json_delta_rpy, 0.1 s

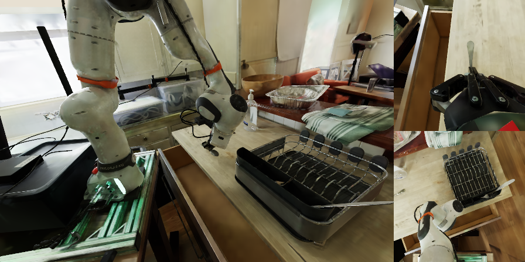R 380 141 60, -24 54 -80, 93 38 -2, 5. Camera 282 -537 497, 6 90 -44, 99 -11 -11

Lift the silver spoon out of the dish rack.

{"arm": {"position": {"x": -0.4, "y": 1.0, "z": -7.2}, "grip": 0.00}}
